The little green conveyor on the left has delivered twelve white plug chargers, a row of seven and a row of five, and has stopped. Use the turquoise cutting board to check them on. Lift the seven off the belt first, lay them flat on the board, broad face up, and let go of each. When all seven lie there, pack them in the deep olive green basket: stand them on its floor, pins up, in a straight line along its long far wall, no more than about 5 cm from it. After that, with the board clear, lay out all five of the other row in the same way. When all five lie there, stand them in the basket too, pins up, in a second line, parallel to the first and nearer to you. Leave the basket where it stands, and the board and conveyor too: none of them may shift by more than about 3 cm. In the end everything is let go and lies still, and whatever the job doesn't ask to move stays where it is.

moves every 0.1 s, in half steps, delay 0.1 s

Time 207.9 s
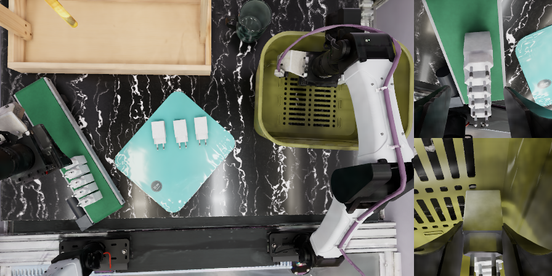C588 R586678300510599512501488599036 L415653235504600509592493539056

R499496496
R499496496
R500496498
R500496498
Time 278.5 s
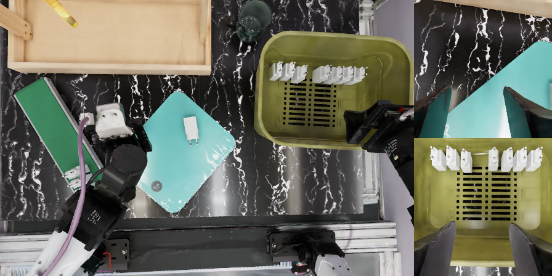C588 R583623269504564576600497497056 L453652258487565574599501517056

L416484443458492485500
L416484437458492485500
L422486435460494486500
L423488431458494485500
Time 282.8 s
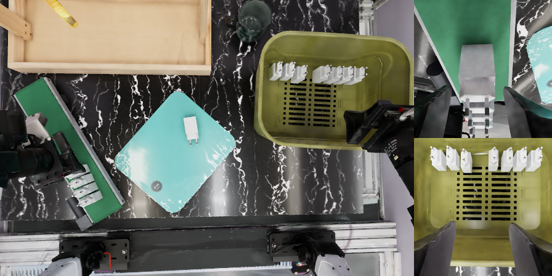C588 R583623269504564576600497497056 L418666229507600493591496542056

L502530498494498499500
L502530498494498499500
L502526498494498499500
L502520498
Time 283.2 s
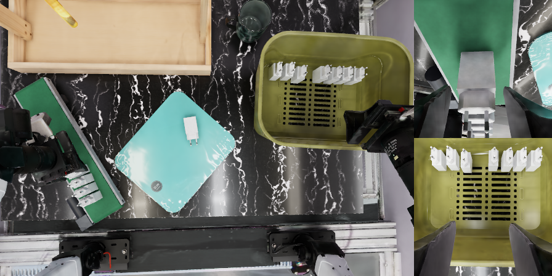C588 R583623269504564576600497497056 L418668229508599491591497542056

L501516496
L501512496
L501510496
L501510496
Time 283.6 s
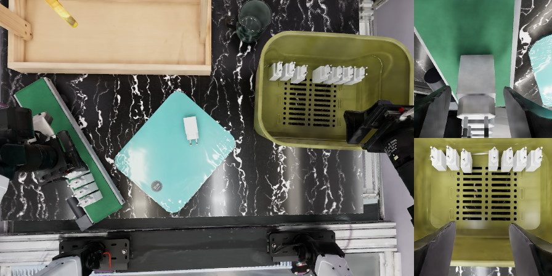C588 R583623269504564576600497497056 L418669229508599490591497542056

L501510496
L502506498
L502504500
hold
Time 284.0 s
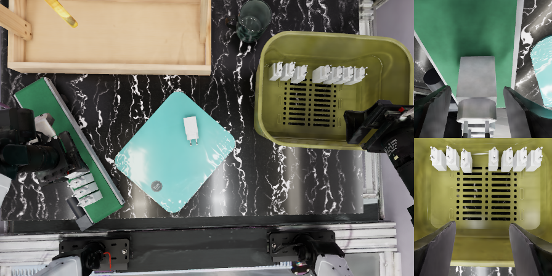C588 R583623269504564576600497497056 L418670229508599489591497542056

hold
hold
hold
L500500498500500500471
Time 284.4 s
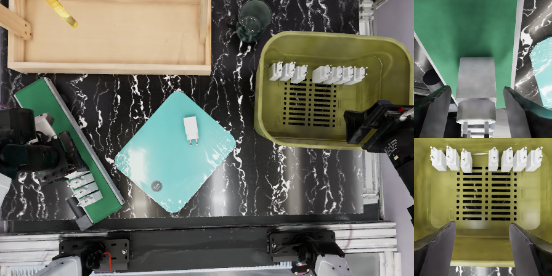C588 R583623269504564576600497497056 L418670229508599490590497543056

L500500498500500500471
L500500500500500500479
L500500500500500500492
L500500500500500500492
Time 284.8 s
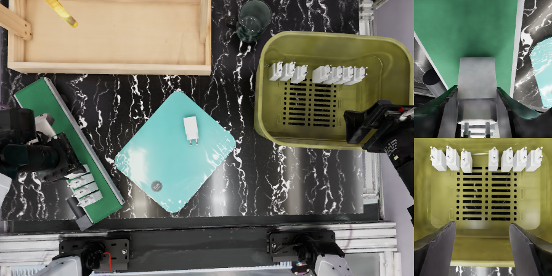C588 R583623269504564576600497497056 L418670229508599489590497543036

L500500500500500500492
L498470502511500502490
L497440505519500504490
L504420520535502509490
L512406536550504514490
L527416549557508516490
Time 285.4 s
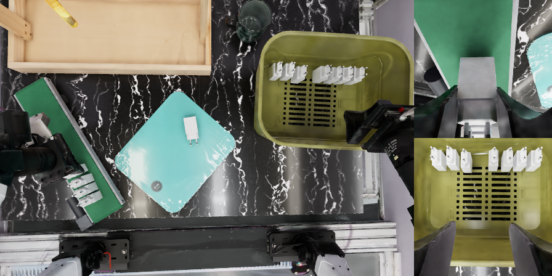C588 R583623269504564576600497497056 L418664230506600500590495543036

L540434559557510518490
L550460571558510520490
L553480574558508520490
L558490579560506522490
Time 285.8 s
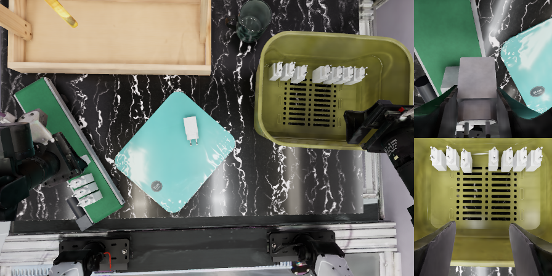C588 R583623269504564576600497497056 L427659236500597522594492534036

L560490587566504520490
L542482579556500514490
L543482583558498514490
L548482586560498513490
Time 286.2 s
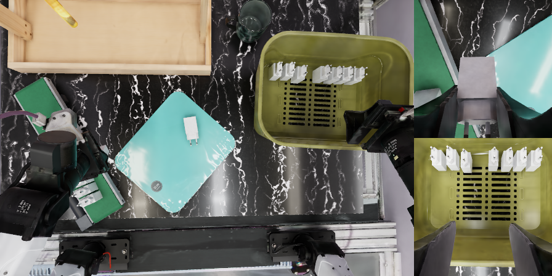C588 R583623269504564576600497497056 L436662242496591540596493526036

L543482574556498512490
L557484573557502510490
L558480579563498509490
L553480574559498507490
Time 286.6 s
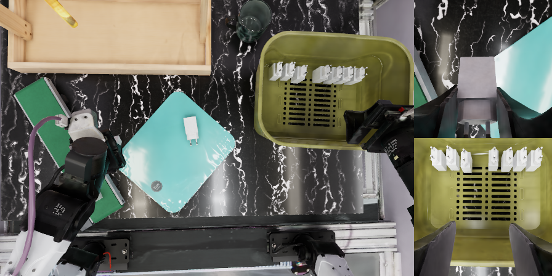C588 R583623269504564576600497497056 L444667247492582556598495521036

L565484570559500509490
L567486573563498509490
L555484566557496508490
L564486560561496507490
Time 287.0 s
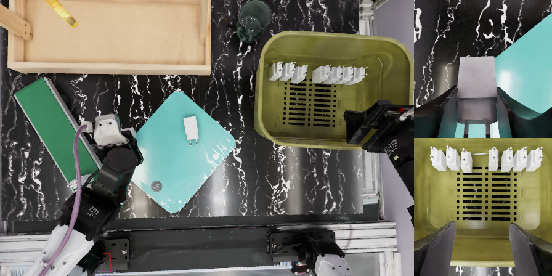C588 R583623269504564576600497497056 L454673251491570570599498514036

L569478561567496506490
L557472553560494503490
L567472543561498505490
L566462541566496504490
